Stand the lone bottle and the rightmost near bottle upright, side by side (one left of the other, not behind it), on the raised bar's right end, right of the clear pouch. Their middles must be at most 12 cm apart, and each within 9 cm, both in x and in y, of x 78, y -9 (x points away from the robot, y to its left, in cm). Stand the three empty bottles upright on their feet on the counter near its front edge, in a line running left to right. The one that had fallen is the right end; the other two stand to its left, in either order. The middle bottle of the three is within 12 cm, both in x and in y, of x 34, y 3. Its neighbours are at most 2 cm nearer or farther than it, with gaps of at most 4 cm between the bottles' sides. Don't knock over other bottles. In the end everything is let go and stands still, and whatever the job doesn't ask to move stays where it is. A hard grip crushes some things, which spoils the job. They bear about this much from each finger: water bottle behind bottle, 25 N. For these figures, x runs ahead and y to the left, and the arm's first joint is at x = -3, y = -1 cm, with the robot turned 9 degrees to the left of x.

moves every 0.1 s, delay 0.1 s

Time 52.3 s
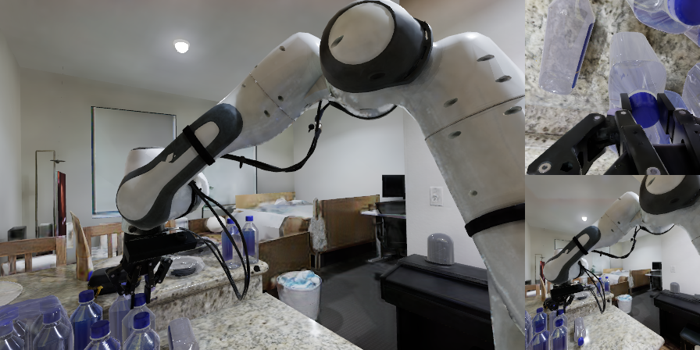C499 R428569395486598514428500430030e538461341

hold
R500489500
R501476500
R502455499
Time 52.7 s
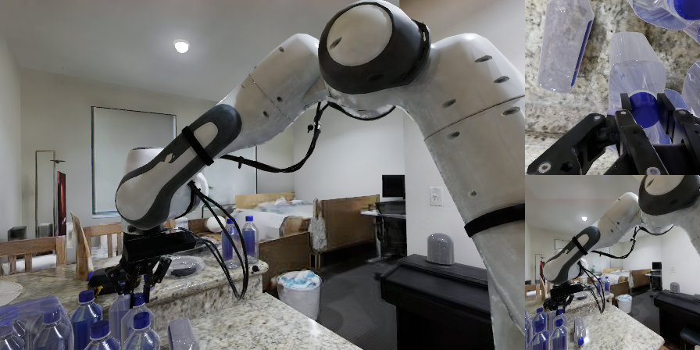C499 R427568396486598515428500431030e539461341

R505438497
R508433495
R509435492
R509457489497499499500
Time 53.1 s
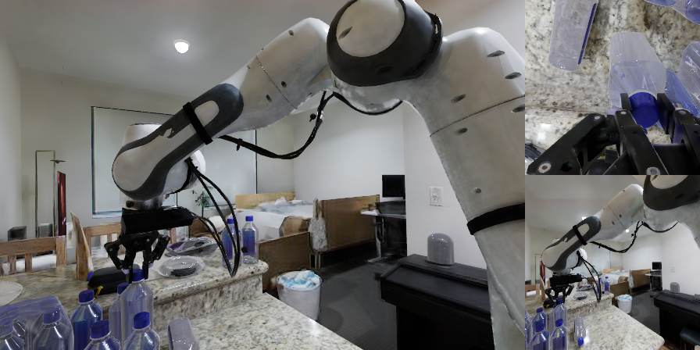C499 R426551399486597517427501432030e541459339

R508477488497498499500
R507493488496498499500
R507500488496497498500
R507501489496497498500
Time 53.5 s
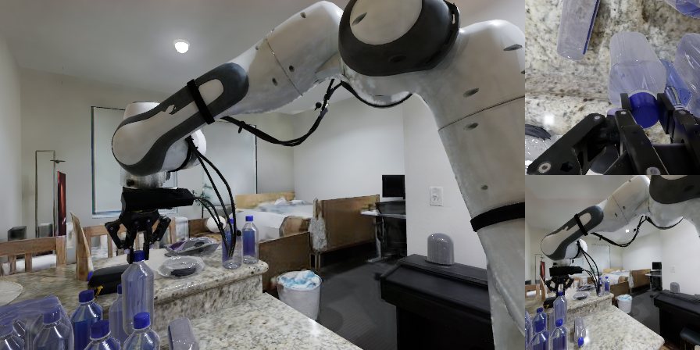C499 R427545398486597518427501432030e543457338

R506501489496497498500
R505499491497498499500
R504498494
R504497497
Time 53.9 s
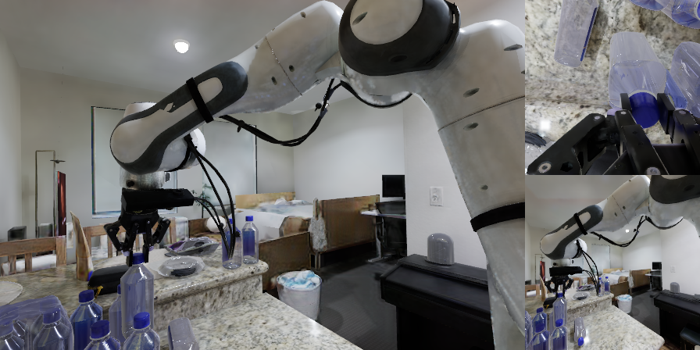C499 R427546396487598514428500431030e543457337

R504497499
R504498500
R503499500
R502501500
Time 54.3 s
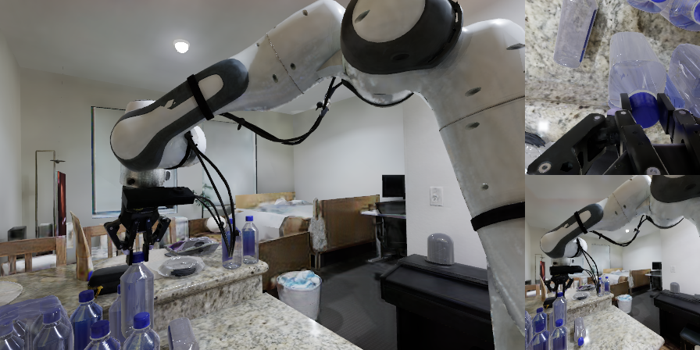C499 R428545396487598514428500430030e544457337

R502502499
hold
hold
hold
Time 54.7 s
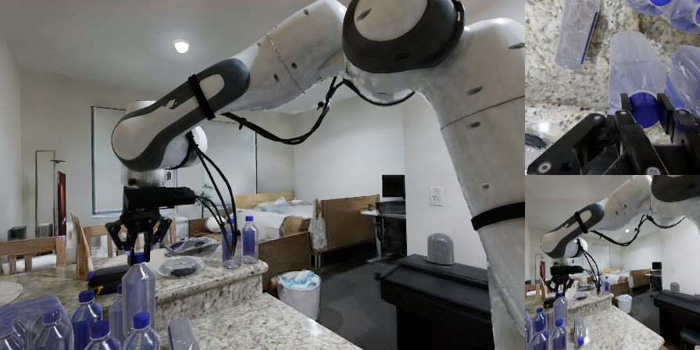C499 R429545395487598514428500430030e544456337

R498499501
R498499501
R498500501
R498500501
R498500501
R498500501
R498500501
R498500501
R506498506
R515497511
R531497514
R545498514
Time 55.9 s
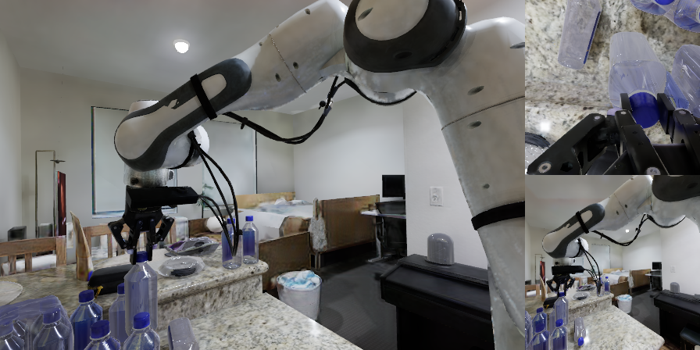C499 R431545398487598514428500431030e547455336

R563503507500500500500
R576508500
R586512494500501500500
R591515489
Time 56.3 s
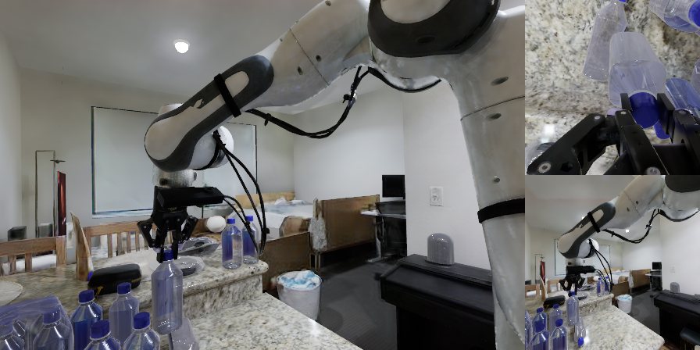C499 R449547401488598514427500432030e556451332

R594515488
R594515487501500501500
R593514487501501502500
R592513487
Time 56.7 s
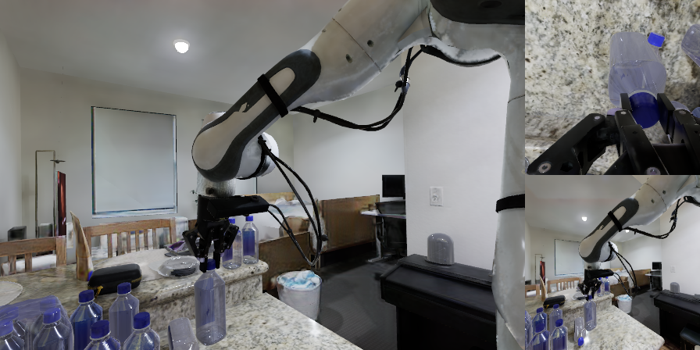C499 R475552399489598514425501433030e570447321

R589513487
R586512488
R573515489501500502500
R561519490
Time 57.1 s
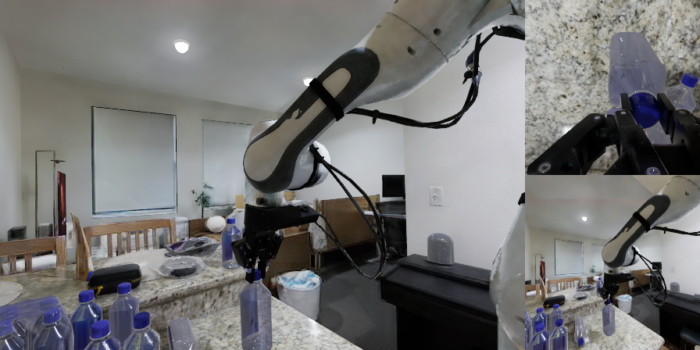C499 R501558396489598514424501435030e583447311

R539523493501499503500
R522526496502499502500
R509523499
R502521502
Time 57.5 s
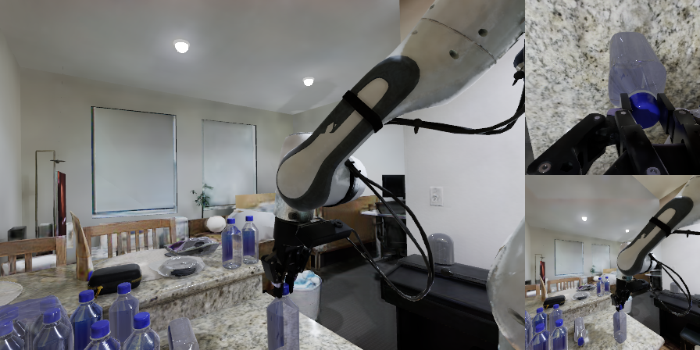C499 R511566393488598514424500435030e589447306

R499513504
R497507506
R497502507
R497500507
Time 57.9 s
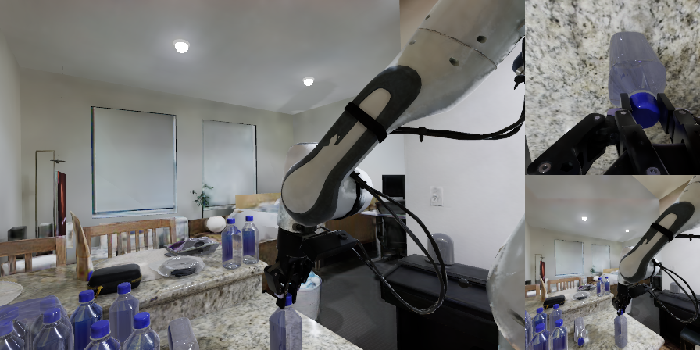C499 R511569392487598515424500435030e588447307

R497500507
R497500507
R497500507
R498500506
R498500505500499500532
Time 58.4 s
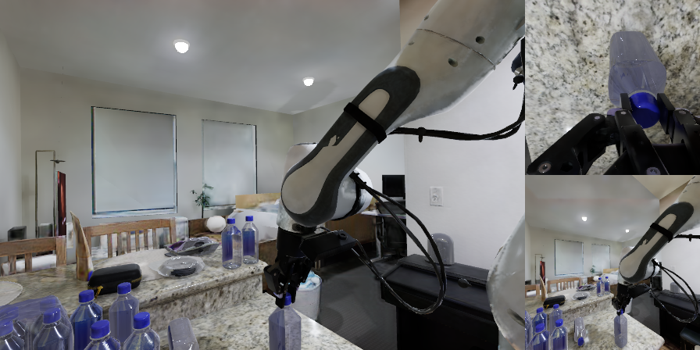C499 R511569393487598515424500435030e588447307

R499500504499499500532
R499500502499499500530
R498499500500500500520
R498499498500500500511
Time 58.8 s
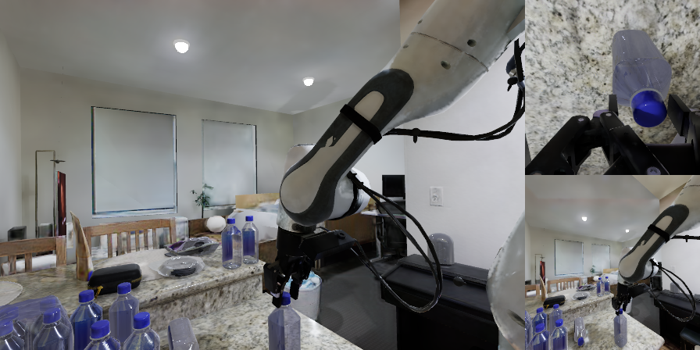C499 R511569395487598515425500434060e587447309

R498499497
R499499497
R500499498
R500499498
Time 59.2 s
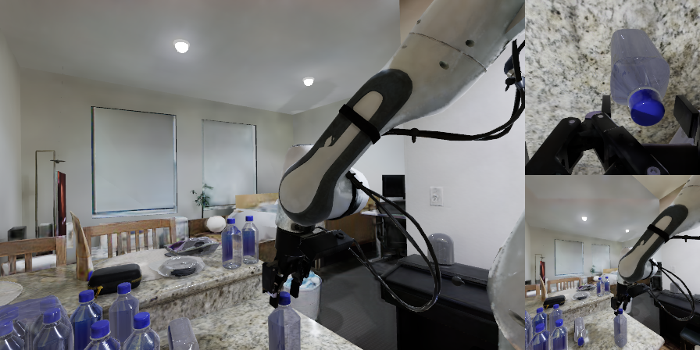C499 R511569395487598515425500434062e587447309

hold
hold
hold
hold
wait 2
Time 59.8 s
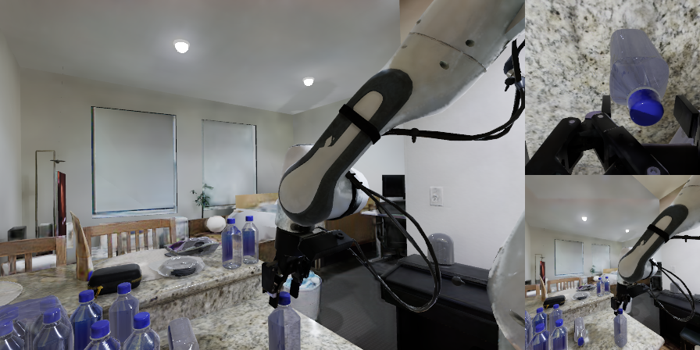C499 R510569395487598515425500434062e587447309

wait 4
R502500499
R502501499
R502501498
R502501498
R502501499
hold
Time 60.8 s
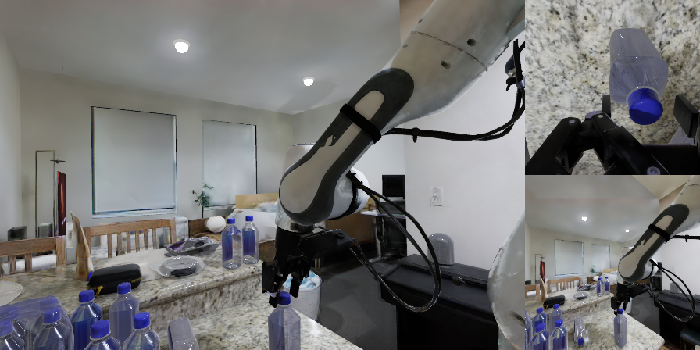C499 R511569394487598515425500434062e587447308

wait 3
R502490499
R503480497
R502463496
R499449496
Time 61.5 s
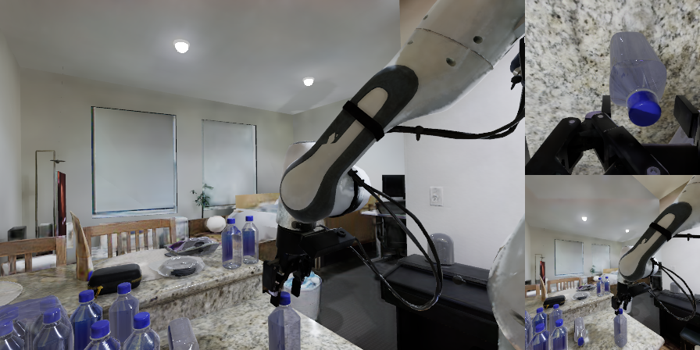C499 R512566393487598514425500434062e589448306

R475449501
R452454505501499500500
R428471510
R413487514
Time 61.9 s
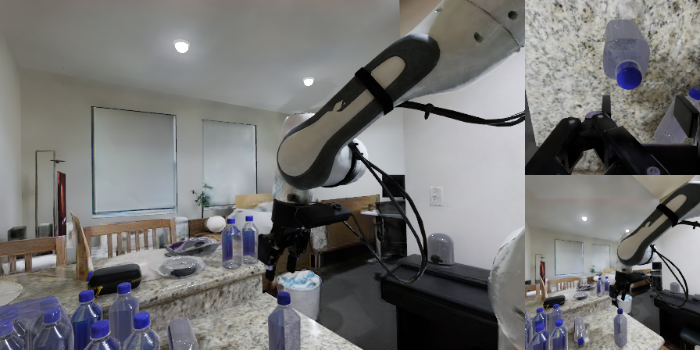C499 R504551393486597517425501434062e591448303

R404500519497499499500
R400507523496499498500
R398510525496499498500
R397509526496499498500
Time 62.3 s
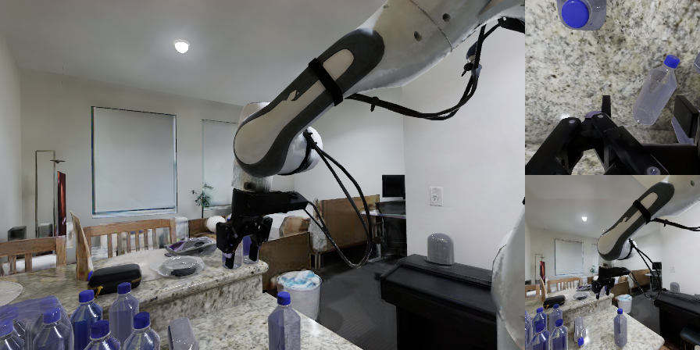C499 R480548396486597517426501433062e578447314

R397509526497499498500
R397508525497499499500
R397508525497499499500
R397508524497499499500
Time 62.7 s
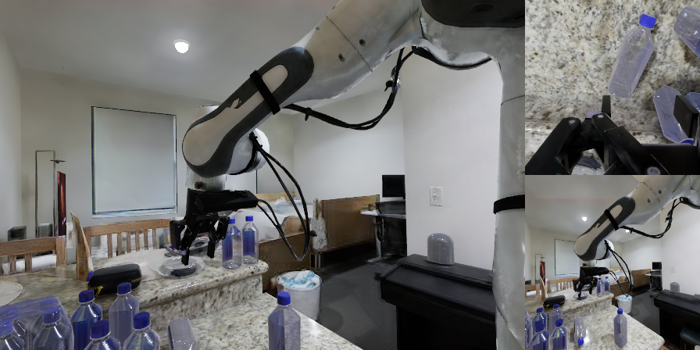C499 R455547402486598517427501432062e560450329

R397509524497499499500
R396510523497499499500
R403517522497499499500
R409524520
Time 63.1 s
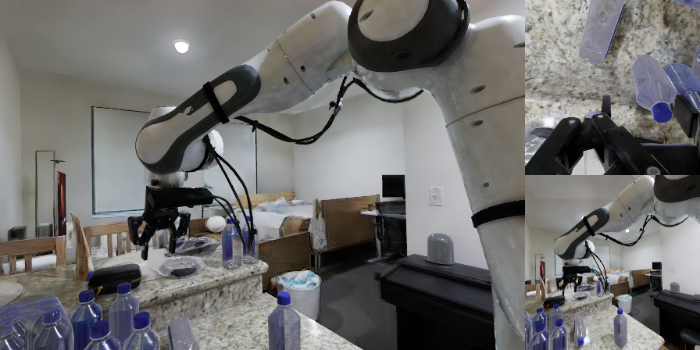C499 R430545407486598516428501431062e544458340

R429535517
R446543514
R464537510
R477527507
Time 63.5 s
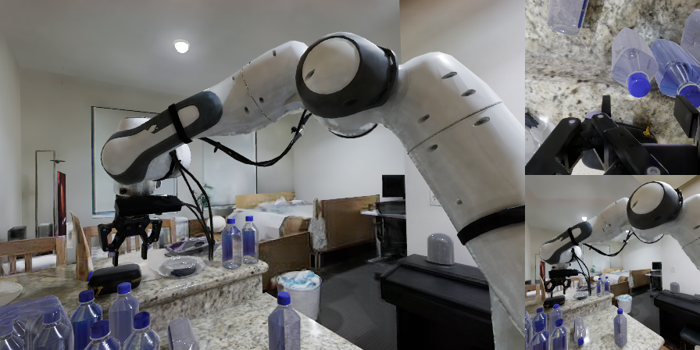C499 R415553410486598515428501430062e531469347

R485516504
R489510501
R491509500
R492510499
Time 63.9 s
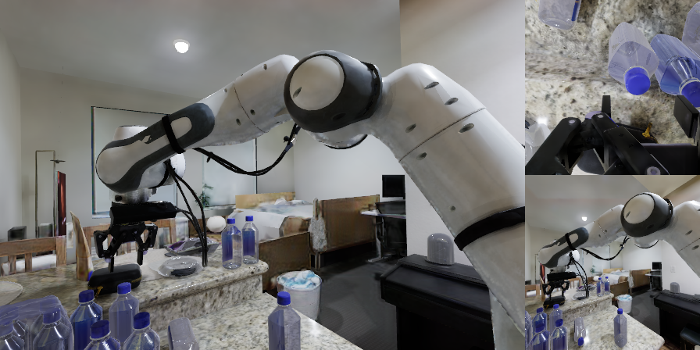C499 R412554412486598515428500431062e528473349

R494510500
R496507500
R499503500
hold
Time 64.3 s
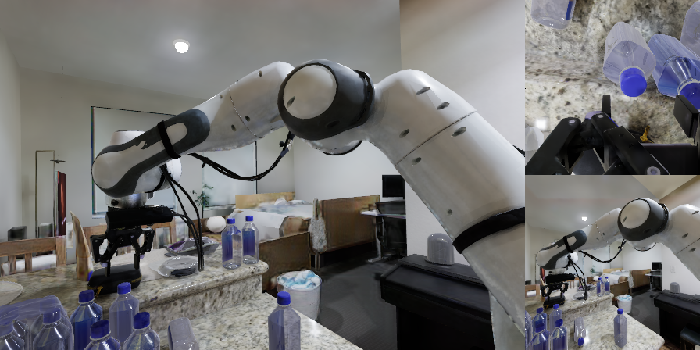C499 R410557412487598514428500431062e526475350

R501497499
R502497499
R502498499
R503499498
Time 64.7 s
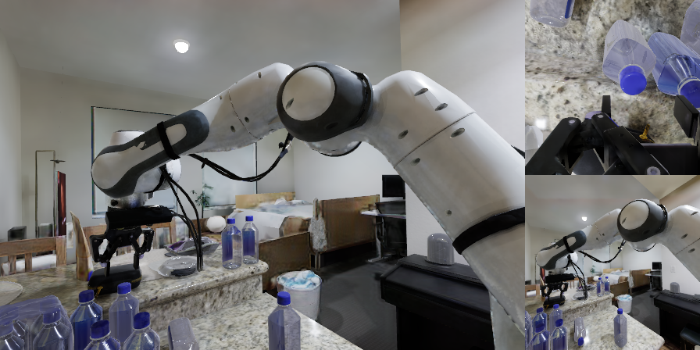C499 R410557412487598514428500431062e526475350

R503499498
R503499498
R503499498
R503499498
R503499498
R502500498
R502500498
R502501498
R502501499
hold
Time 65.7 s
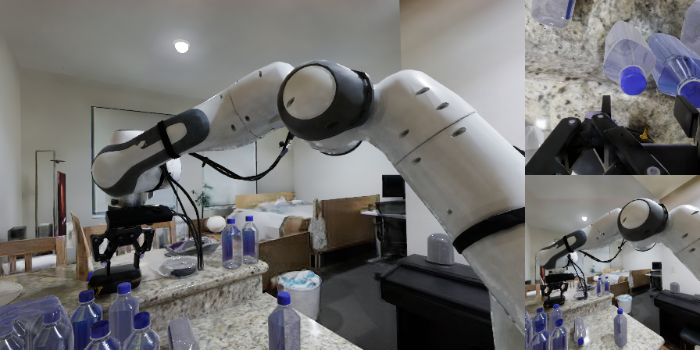C499 R411557411487598514428500431062e526474350

hold
hold
hold
hold
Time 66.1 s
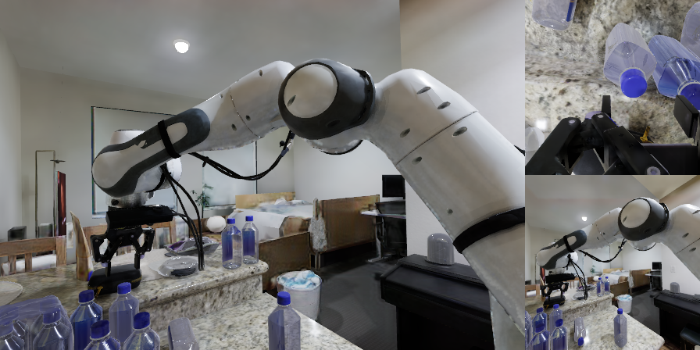C499 R411557411487598514428500431062e526474350

R499508501
R499516502
R499525503
R498531504
R496534506
R494536507
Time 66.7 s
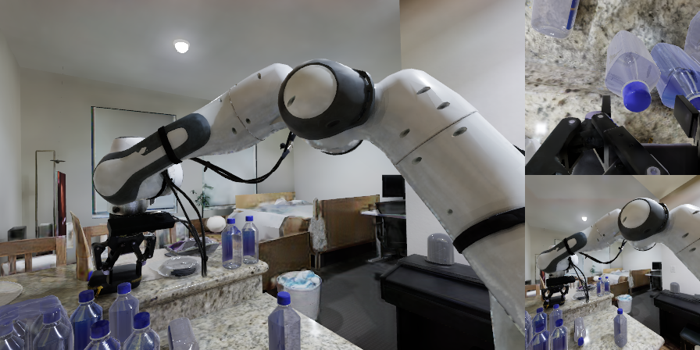C499 R413563410488599513428501430062e526475350

R493527507
R492517507
R492509507
R492504507
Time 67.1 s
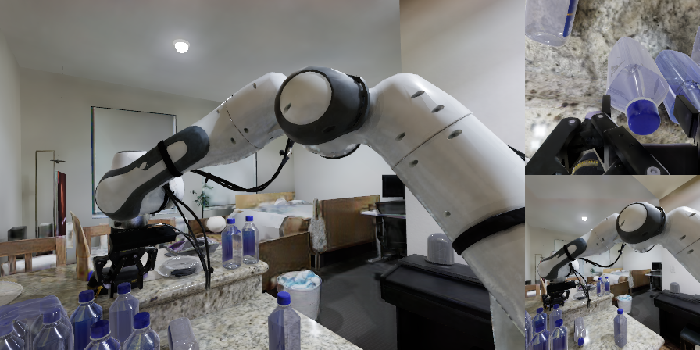C499 R413569410489599512428500431062e525476351

R492503507502500502460
R492503507502500502460
R493504506502500502460
R494504505501500501460
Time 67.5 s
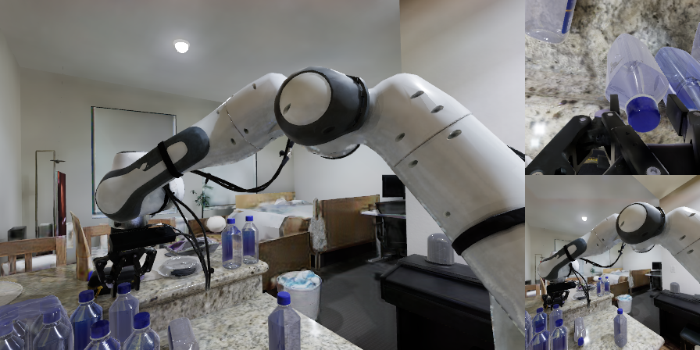C499 R412569411487598513428500431039e525476351

R496503503501500500461
R497501503501500500470
R498501502501500500471
R498501502501499500471
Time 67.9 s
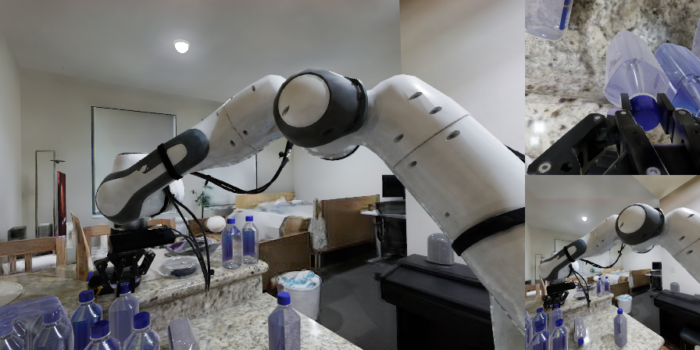C499 R411570412486598514428499431030e525477351

R499501501
hold
hold
hold
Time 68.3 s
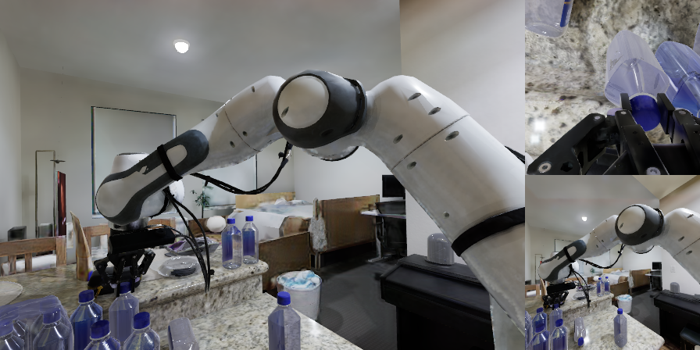C499 R411570412486598514428500430030e525477351

R500489499
R501477499
R504456497
R509436495
R514430491
R517430488498499498490
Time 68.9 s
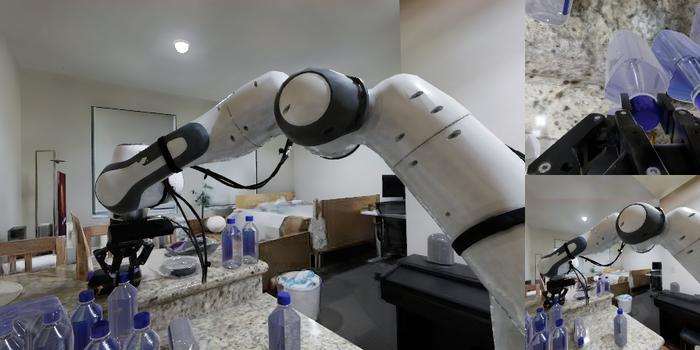C499 R410559414485598516428500431030e526475350

R516449488498499498490
R514470489497499498490
R511486489496498498490
R509494489496498498490
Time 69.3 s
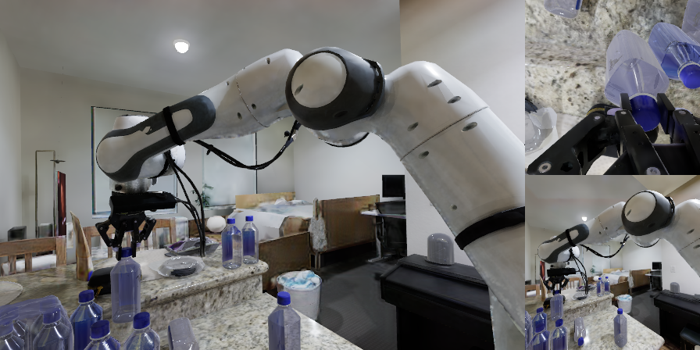C499 R412547414485597518427501431030e529471348

R509495490496498498490
R508495490496498498490
R507494491497498499490
R505493493
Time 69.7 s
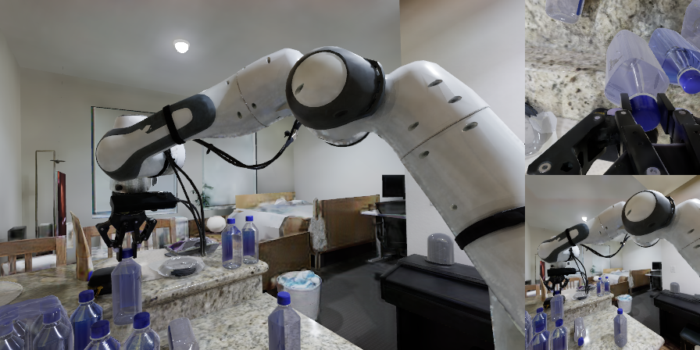C499 R413548412486598515428501431030e529471348

R504494496
R504496498
R504500499
R503502500
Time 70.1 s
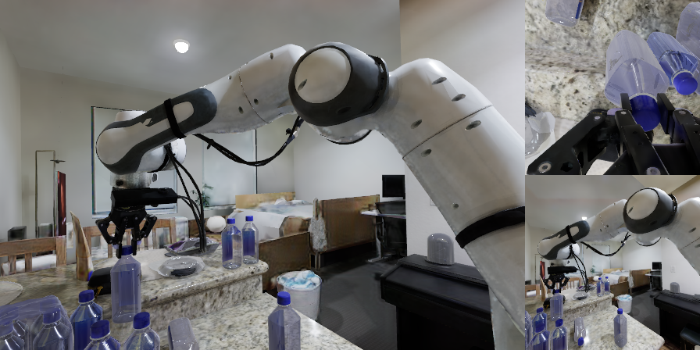C499 R414545411486598514429500430030e530470348

R502503499
R500502499
R499501500
hold
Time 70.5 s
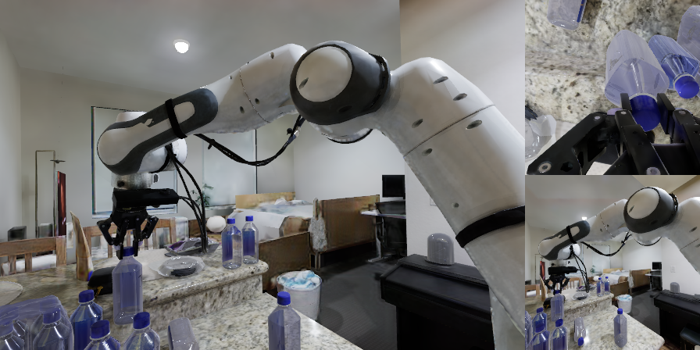C499 R414546411487598514429500430030e530470348

R499499501
R498499501
R498500501
R498500501
R498501501
R498500501
R499500501
hold
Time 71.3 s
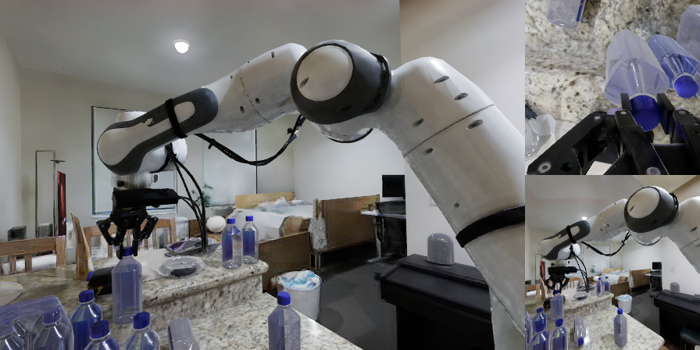C499 R414546411486598514429500430030e530469347

hold
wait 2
R509500498
R519500494500501499490
R535500488
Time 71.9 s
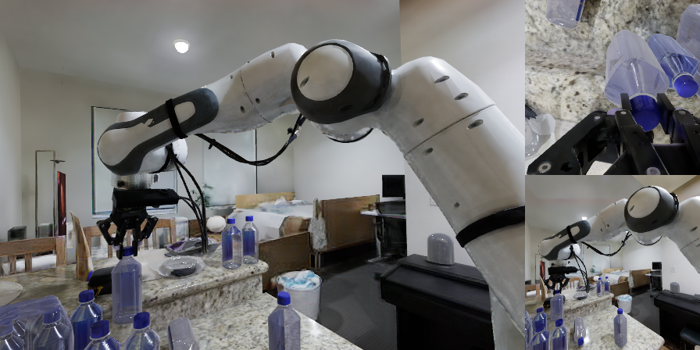C499 R415547411486598514429500430030e532468347

R549499483
R565498476500502500490
R578497471
R588499466499502500490
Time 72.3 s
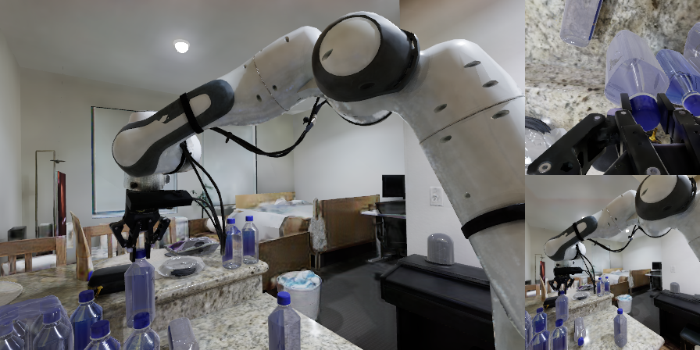C499 R428547407487598514428500431030e542460341

R594501464
R595506463500501501490
R594510463
R592515464501501501490
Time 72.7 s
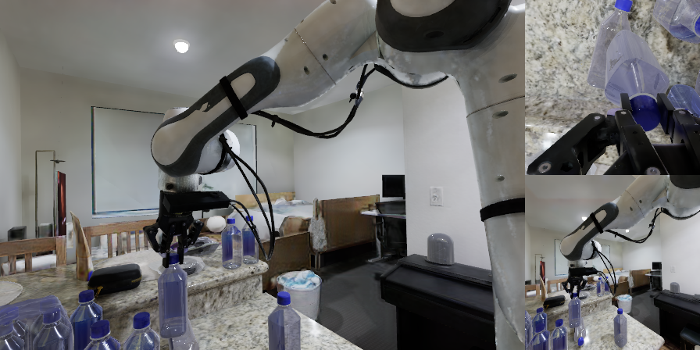C499 R453549397488598514426500433030e559450329

R589517465
R584518467
R580518468
R566521474501500502490
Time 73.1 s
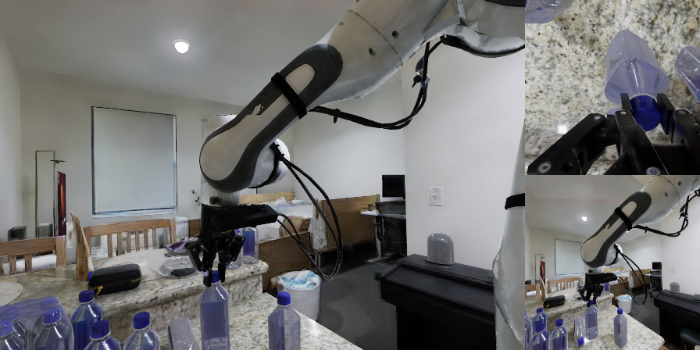C499 R478557387489599514425501434030e574446317

R553523479
R533523487
R517523494501499503490
R506518502
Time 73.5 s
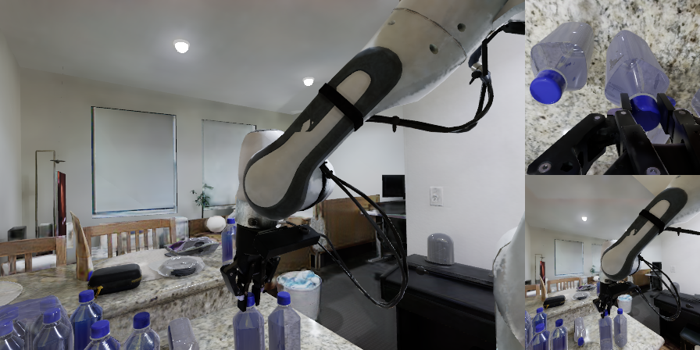C499 R493566380489598515424501435030e583447309

R501514507
R497507509
R494502510
R494502508
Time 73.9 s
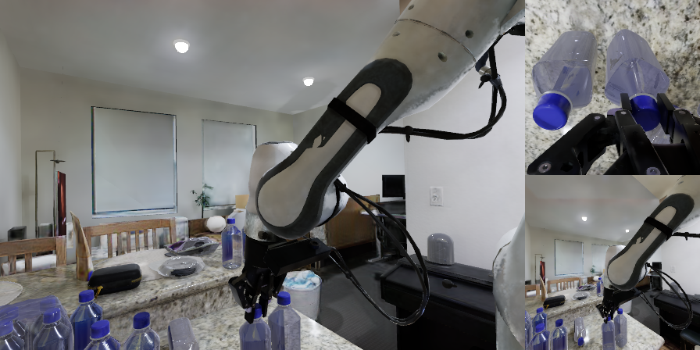C499 R495570381487598516424500436030e584447309

R494502507
R494502506
R494502506
R494502506
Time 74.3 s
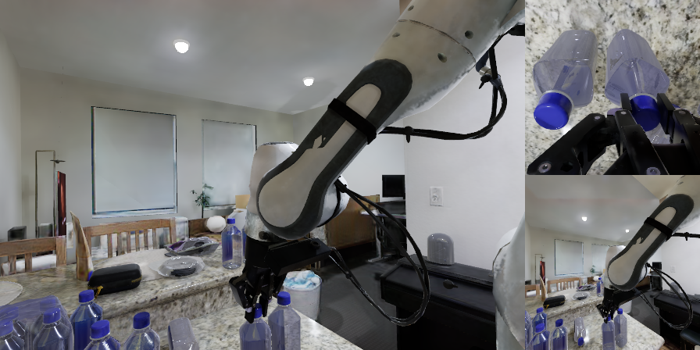C499 R495570381487598516424500435030e584447309

R494502505
R494502504499499499533
R494501504499499499533
R494501504499499499533
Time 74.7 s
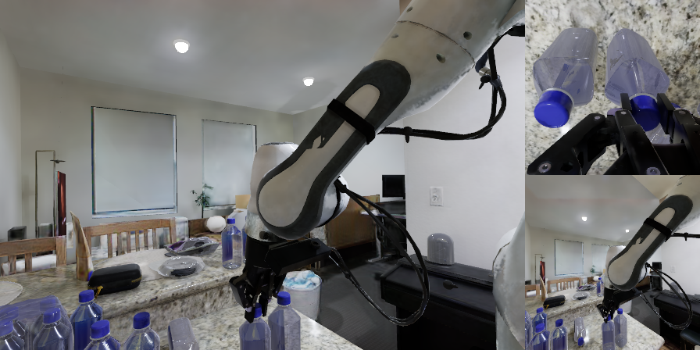C499 R495570381487598516424500435039e583446310

R494500504499499499523
R493497505500500500514
R494495504500500500505
R497496502
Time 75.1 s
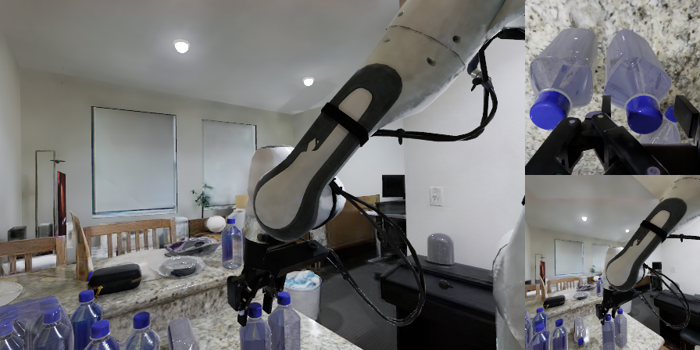C499 R494571382487598515425500434062e581446311

R499497500
R501498499
R502499498
R503499498
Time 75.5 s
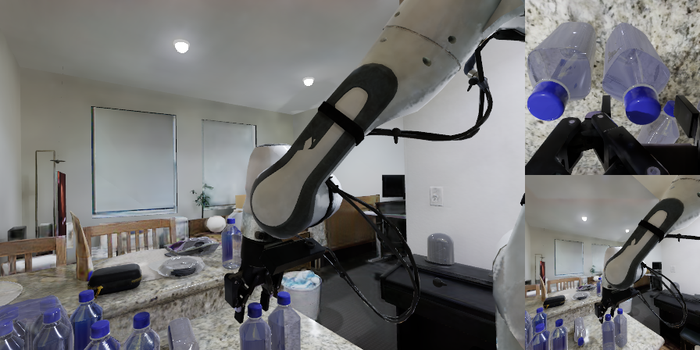C499 R493570383487598515425500434062e581446311

R503499498
R503499498
R502499498
R501499499
R501498499
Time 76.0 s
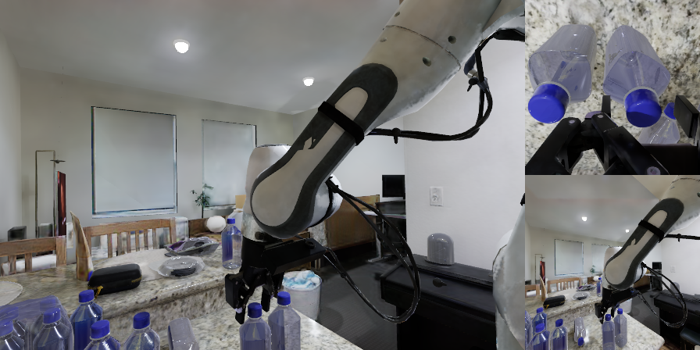C499 R493570382488598515425500434062e581446311

R501498499
hold
hold
hold
hold
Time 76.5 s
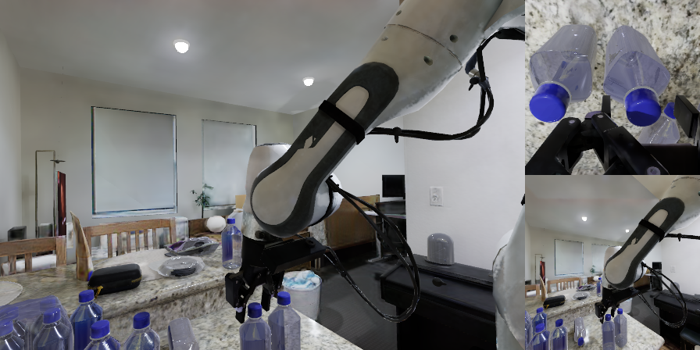C499 R493570382488598515425500434062e581446311

hold
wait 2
R502492498
R503482497
R502465496
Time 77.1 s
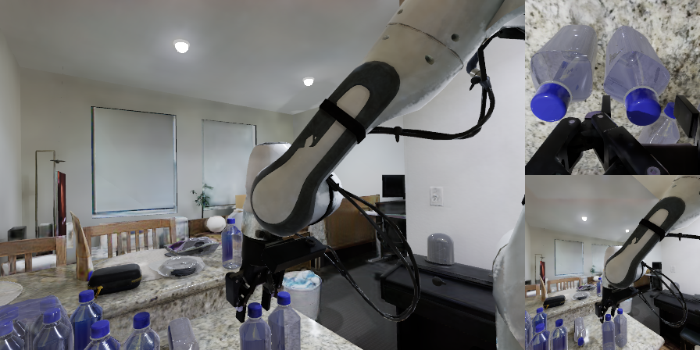C499 R494569382488598514425500434062e583447309

R499451495500501501500
R477460506498505502507
R455476517497508504507
R436501528495512503513
